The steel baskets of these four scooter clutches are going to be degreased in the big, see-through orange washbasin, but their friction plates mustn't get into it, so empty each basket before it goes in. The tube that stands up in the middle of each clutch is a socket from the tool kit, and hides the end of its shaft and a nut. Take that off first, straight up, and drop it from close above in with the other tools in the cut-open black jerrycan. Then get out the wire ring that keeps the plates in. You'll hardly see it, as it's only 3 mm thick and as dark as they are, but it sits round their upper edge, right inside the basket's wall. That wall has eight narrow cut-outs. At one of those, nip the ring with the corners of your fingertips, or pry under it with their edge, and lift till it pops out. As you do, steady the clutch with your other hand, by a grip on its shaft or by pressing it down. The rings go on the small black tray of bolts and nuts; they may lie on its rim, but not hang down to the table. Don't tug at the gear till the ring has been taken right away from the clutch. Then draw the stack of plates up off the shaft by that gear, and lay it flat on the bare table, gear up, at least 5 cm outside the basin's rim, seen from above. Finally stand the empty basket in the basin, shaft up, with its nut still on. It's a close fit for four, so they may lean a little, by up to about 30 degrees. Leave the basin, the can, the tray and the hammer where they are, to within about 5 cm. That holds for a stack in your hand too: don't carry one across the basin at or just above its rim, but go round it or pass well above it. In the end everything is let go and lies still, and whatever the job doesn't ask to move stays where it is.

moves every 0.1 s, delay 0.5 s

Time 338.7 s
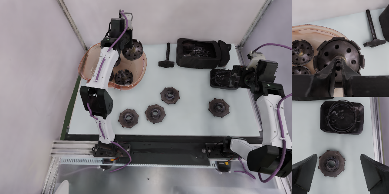C563 R607688367505564577600498495085 L467671430521551583598494479009

L497545524500499497492
L505550524501501497492
L509554522502501497492
L510551518501502497492
L509541516501501497492
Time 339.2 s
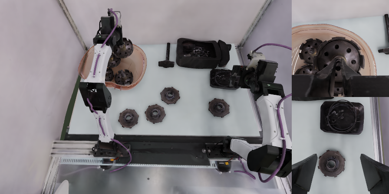C563 R607688367505564577600498495085 L452675437512554584599494490009

L508533515502501497492
L508528515503501497492
L508530515503502497492
L508532512501502497492
L508533510500502497492
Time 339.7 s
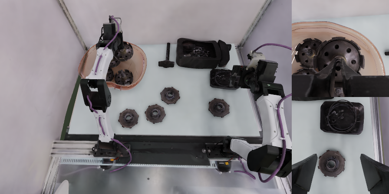C563 R607688367505564577600498495085 L451687440511553584599494491009

L508531509499502497492
L508532509
L508532509
L508532509
L507532508
